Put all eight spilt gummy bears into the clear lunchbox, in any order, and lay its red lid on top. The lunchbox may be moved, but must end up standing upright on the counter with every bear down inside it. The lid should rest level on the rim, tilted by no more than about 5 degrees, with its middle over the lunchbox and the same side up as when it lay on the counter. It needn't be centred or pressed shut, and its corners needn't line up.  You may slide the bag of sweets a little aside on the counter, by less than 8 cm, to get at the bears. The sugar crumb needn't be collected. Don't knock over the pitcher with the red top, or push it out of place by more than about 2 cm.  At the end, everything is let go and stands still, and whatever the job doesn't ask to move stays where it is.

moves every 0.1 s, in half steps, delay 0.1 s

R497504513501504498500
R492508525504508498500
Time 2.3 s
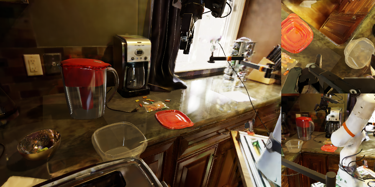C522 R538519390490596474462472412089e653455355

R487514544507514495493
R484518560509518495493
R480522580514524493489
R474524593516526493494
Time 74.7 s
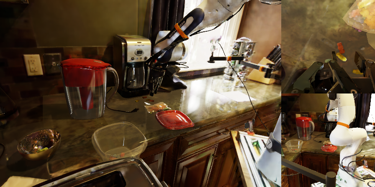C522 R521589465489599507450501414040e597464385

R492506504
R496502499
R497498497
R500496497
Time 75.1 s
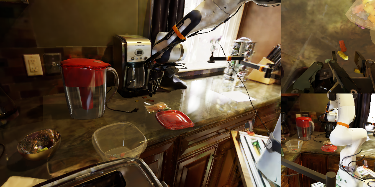C522 R520590467489599507451500413040e596465387

R503496497
R503496497
R503498497
R503498497
R503498497
R503498497
R503498497
R507514495
R509526495
R511536493
R509540495
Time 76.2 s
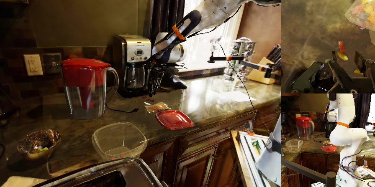C522 R520591466488599507450500413040e596465387

R507532498
R503530500
R500526503
R499528502
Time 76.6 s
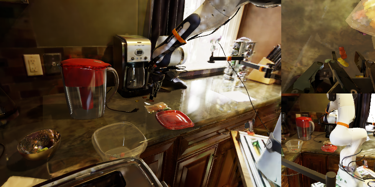C522 R521594466489599507450500413040e595466387

R499526502
R499528502
R499526502
R500522503
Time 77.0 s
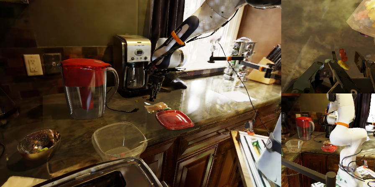C522 R521597465489599507450500413040e594467388

R500516503
R500512503
R499510502
R499510502
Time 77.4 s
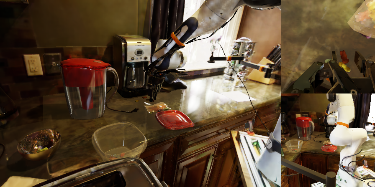C522 R521598466489599507450500413040e593468389

R499510502
R500508500
R500504500
hold
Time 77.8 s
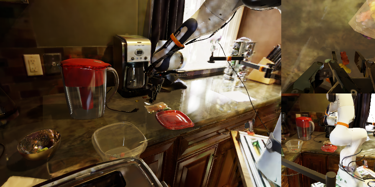C522 R521600466488599507450500413040e593468389

hold
hold
hold
R500498500500500500461
R500498500500500500461
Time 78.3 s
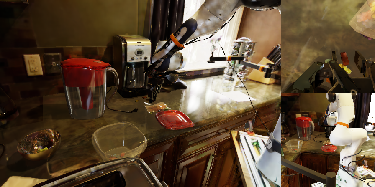C522 R521600466488599507451500413038e593468389

R500498500500500500464
R500498500500500500475
R502498501500500500485
R502498501500500500490
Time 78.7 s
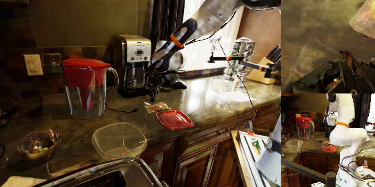C522 R521600466488599507451500413010e593468389

R502498501500500500490
R500498500500500500490
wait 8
R500472500
R500448500
R498422490
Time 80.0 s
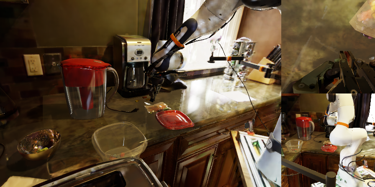C522 R521599466488599507451500413010e594467389

R499406479
R496406461
R494414445498498493490
R488434427499498492490
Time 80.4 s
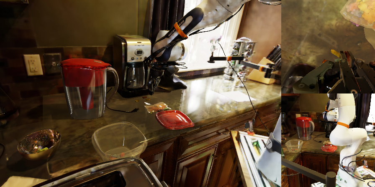C522 R518586464485599507452499412010e598463385

R487450416498498490490
R486468408499498489490
R486480405499498489490
R486486405501500490490
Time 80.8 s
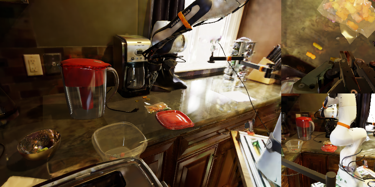C522 R513578453487599506455499411010e602460379

R486490405499500492490
R486492405499500492490
R486490405501498490490
R486490408501498490490
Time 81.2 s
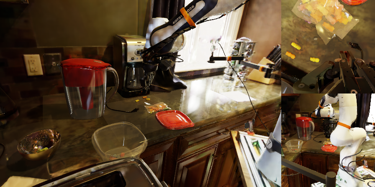C522 R508576441488599505457499410010e603459376

R484490406501498490490
R485490409501498490490
R486490410501498490490
R485490412502500491490
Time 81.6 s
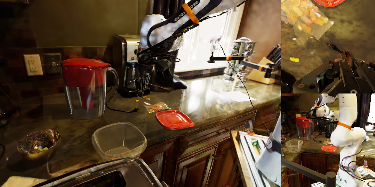C522 R502574425490599503461499408010e604458372

R484490413502500491490
R484490413502500491490
R484490413503498490490
R481490414503498490490
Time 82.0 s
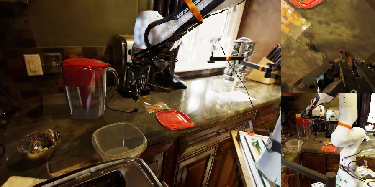C522 R497573410491600502463498407010e604457369

R478490417503498490490
R475488417502500491490
R476490420502500491490
R476492420503500490490
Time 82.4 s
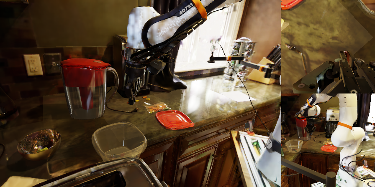C522 R492571396493600501466498406010e603457367

R474494419503498490490
R471496419503498490490
R470498420503498490490
R470502420505500491490
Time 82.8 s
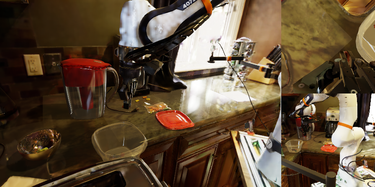C522 R489568382494600499469498405010e602457365

R470504420505500491490
R474508419505500491490
R475510417503500490490
R478524420503500490490
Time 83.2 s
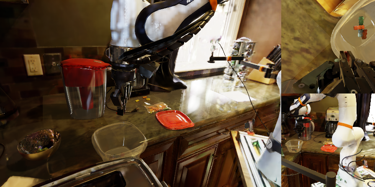C522 R485567368495600498472497404010e600458362

R479536422505500491490
R481560438505500491490
R484580453506500492490
R484592476505502494490
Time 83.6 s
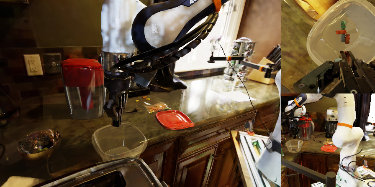C522 R483571355498600498475497403010e596460361

R484592492505504497490
R485584503507504498490
R488560505506504499490
R491548505506504499490
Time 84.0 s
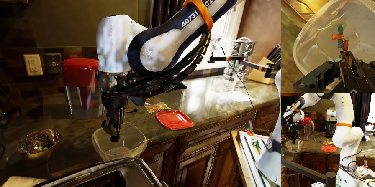C522 R483582352500600497475498403010e590463360

R492540506506504499490
R494538508507504501490
R494538508507504501490
R496538507507504501490
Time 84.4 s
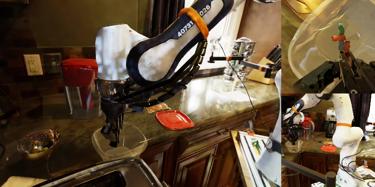C522 R482586352500600497475498403010e587464361

R498538506506504499490
R499538507506504499490
R499536507506504499490
R499530507506504499490
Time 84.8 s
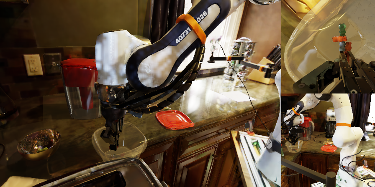C522 R482590352500600497476498403010e586465361

R499524507506504499514
R498520509507504501511
R498516509507504501511
R499516510507504501500
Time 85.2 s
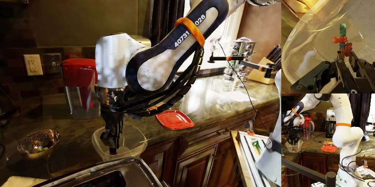C522 R481591352500600498475498403021e585466361

R501514506506504499500
R502512504
R500506503
hold
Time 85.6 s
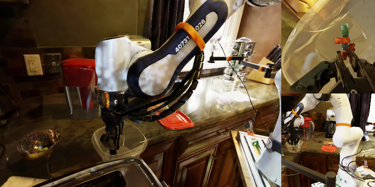C522 R482593352500600500474500403021e584467361

hold
hold
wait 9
R500476500
R501454498
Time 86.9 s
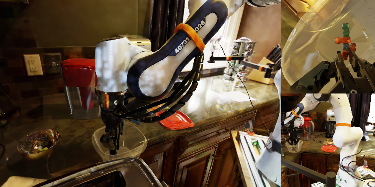C522 R481593353500600500473500404021e584467360

R503426500
R508406499
R515398507498502496500
R518398515498504496500
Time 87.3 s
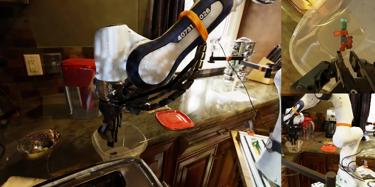C522 R480586353498600501473501404021e587465360

R527414536498510496500
R532430555498516496500
R538454573498522496507
R540472583495524496507
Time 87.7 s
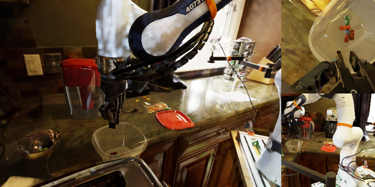C522 R481571359498600503469502405022e594460361

R545490587495526496509
R549500585495526496500
R550504583497526497507
R547506581497526497500
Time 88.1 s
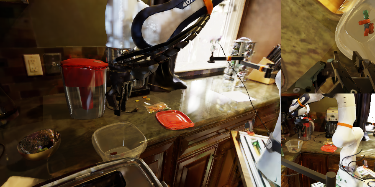C522 R484568372498600504460503409032e598459363

R546504580497526500507
R542504581499526502500
R540506583499526502505
R539506584500526503500
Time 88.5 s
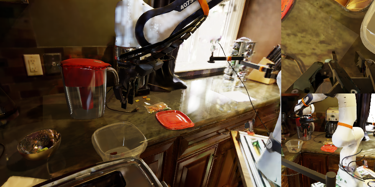C522 R490568388499600506447504415039e601458365

R538508586499526504500
R536510588499526504500
R536512588500526503500
R535512586500526503500
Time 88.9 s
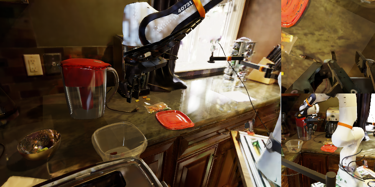C522 R494569400499600506438504422042e602458367

R533512585502526504505
R533514585502526504505
R532516587502526504505
R532518589502524504500
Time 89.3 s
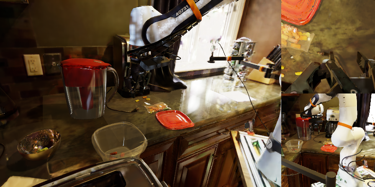C522 R498569414499600508428504430047e603457369

R530520590502524504500
R528524591502524504500
R527528590502526504500
R524530590500526503500
